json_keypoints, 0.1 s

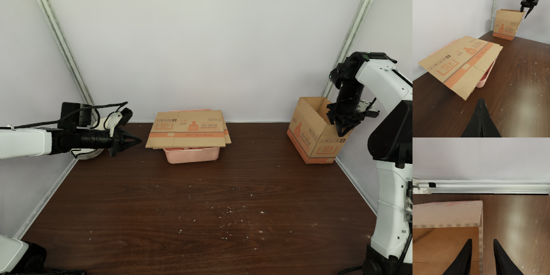R 429 -476 176, 3 -23 -97, -100 -6 -2, 34. L 367 232 168, 49 -75 -44, -83 -56 2, 0. Camera -113 -14 582, 77 2 -64, 2 -100 0
{"right": {"points": [426.0, -449.3, 292.6, 456.4, -474.8, 176.1, 402.4, -477.9, 175.3]}, "left": {"points": [308.5, 322.0, 221.0, 358.9, 226.3, 168.0, 375.5, 237.4, 167.6]}}

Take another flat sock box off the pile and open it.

{"right": {"points": [405.6, -448.5, 335.4, 450.0, -474.3, 223.4, 395.5, -477.5, 216.1]}, "left": {"points": [337.7, 326.8, 223.9, 396.8, 235.3, 172.6, 412.5, 247.7, 172.5]}}
